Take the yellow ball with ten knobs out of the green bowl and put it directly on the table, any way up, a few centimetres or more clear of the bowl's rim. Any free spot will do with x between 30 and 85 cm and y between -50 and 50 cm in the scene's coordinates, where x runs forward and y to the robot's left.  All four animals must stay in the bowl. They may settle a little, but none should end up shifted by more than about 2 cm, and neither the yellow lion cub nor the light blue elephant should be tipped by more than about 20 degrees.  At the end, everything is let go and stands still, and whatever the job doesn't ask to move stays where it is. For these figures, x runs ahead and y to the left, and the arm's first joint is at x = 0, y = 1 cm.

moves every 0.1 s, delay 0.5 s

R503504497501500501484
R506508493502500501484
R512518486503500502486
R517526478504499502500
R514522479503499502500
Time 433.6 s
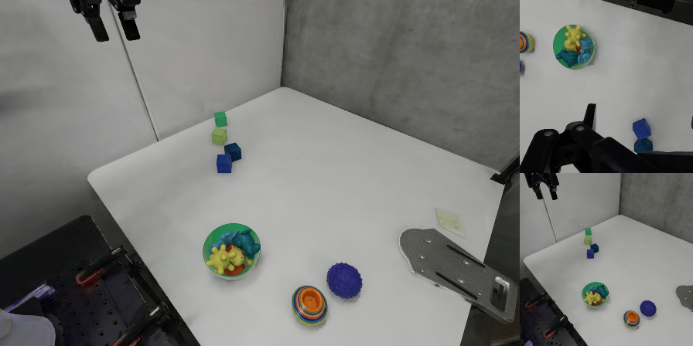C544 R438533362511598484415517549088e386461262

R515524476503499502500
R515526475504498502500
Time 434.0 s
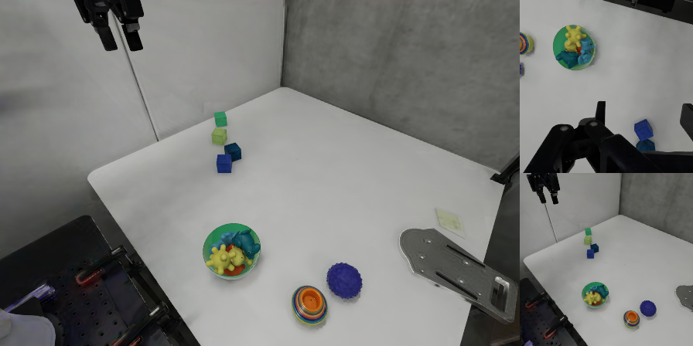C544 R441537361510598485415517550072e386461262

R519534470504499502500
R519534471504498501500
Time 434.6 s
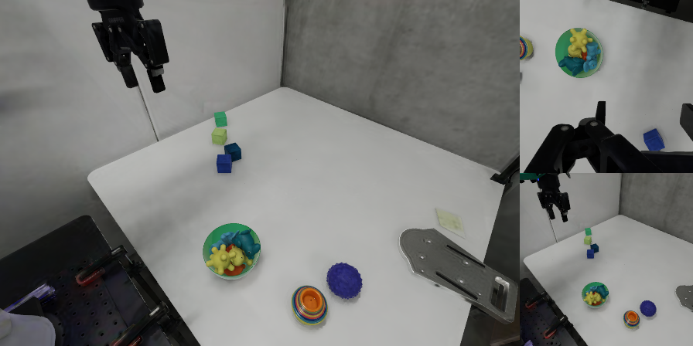C544 R449550351508599487415513551071e385461258

R519535473504498500500
R520536473503498500500
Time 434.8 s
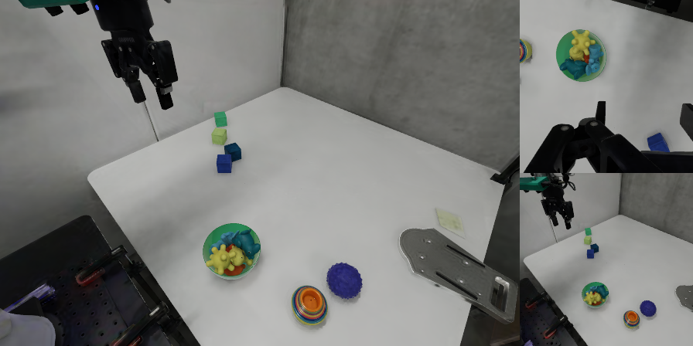C544 R452556347507599488415512551071e385461257

R520537474503498500500
R520539475502498501500
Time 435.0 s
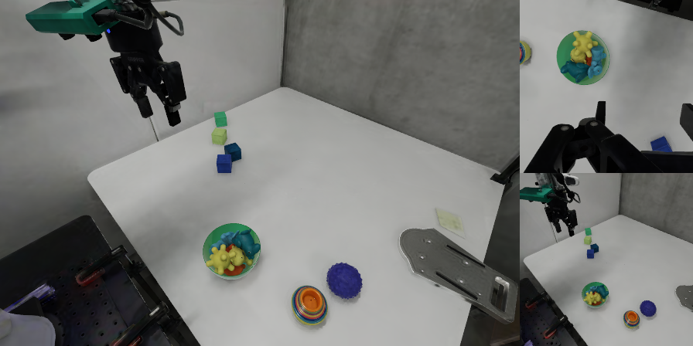C544 R455562343506599490415510551071e385462256

R521541476502498501500
R521542478502498501500
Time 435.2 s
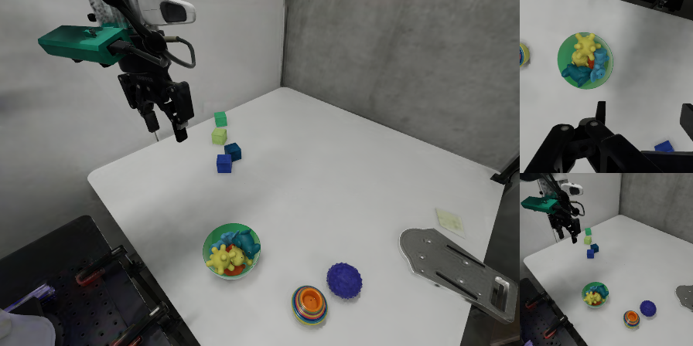C544 R458567339505600491415508551071e386462256

R521543479502498501500
R520544479502497501500
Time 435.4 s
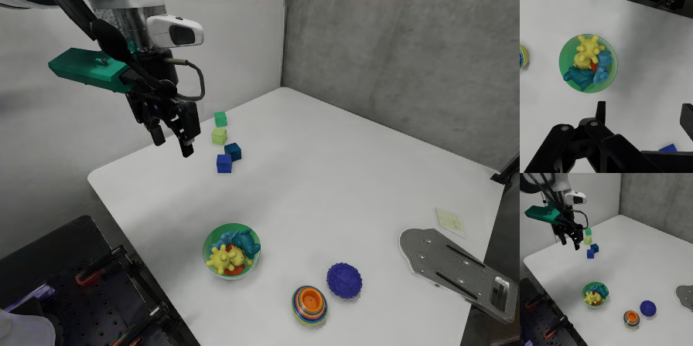C544 R461573336504600493415507552071e386461256

R519545480501497501500
R519546481501498501500
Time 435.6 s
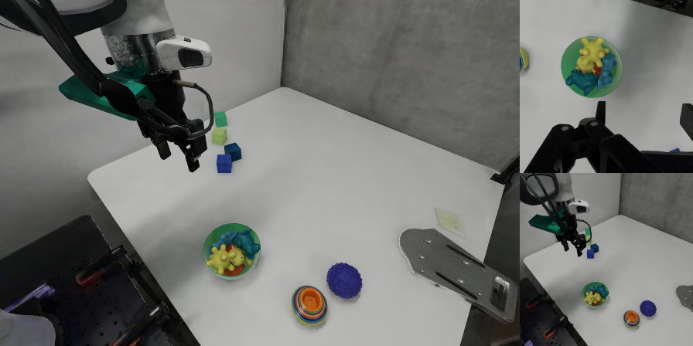C544 R463578332504600495415506552071e387461257

R518546482
R517547483501498501500
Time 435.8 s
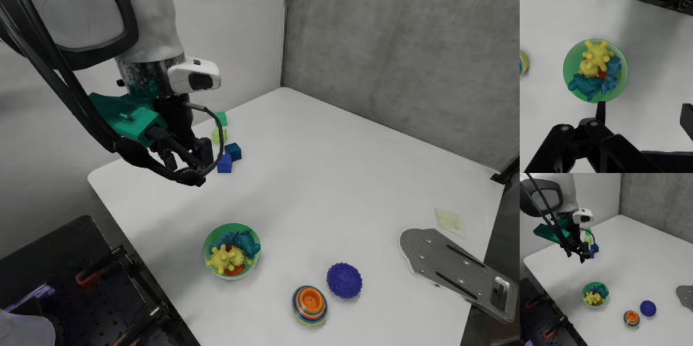C544 R466585329503600496415505552071e390461259

R516548484502498501500
R515547486502498501500
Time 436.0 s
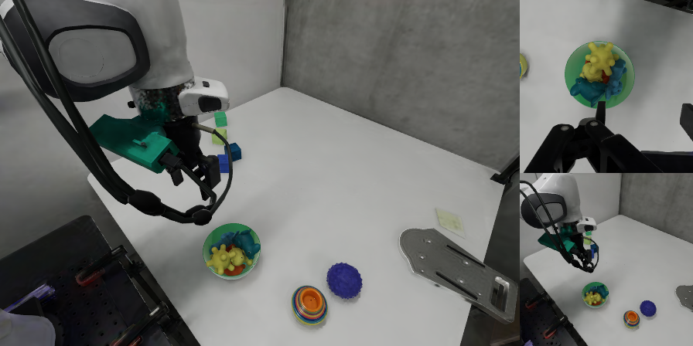C544 R468591326502600497415503552071e393461261

R511536490
R509532493
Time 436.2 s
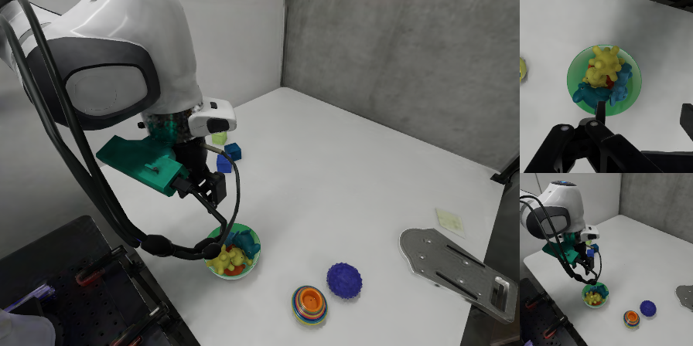C544 R470597323502600498414502552071e398460264

R508527496
R508524497
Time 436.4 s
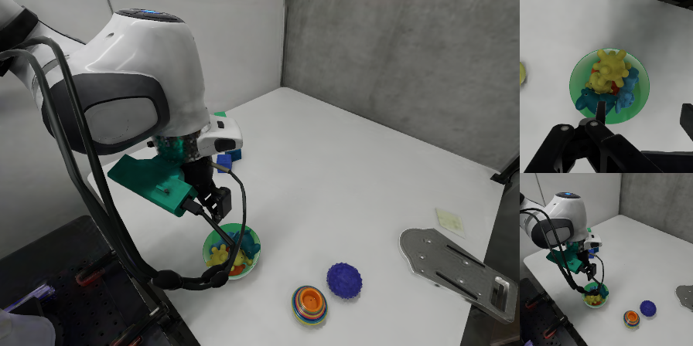C544 R472604321501600499414502552071e403461268

R508522497
R508519498
